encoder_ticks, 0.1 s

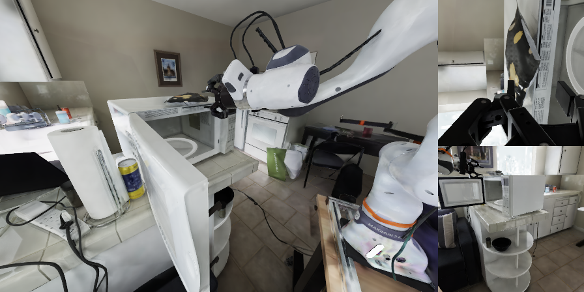R joints 0 -14 17 -127 -106 146 29, 642 123 344, 94 -29 -19, -18 5 -98, 50. Camera 330 579 412, 44 -79 -43, -87 -49 2
2044,1894,2247,603,844,3708,2376,50

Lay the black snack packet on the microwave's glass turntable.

2040,1894,2250,607,840,3706,2381,50
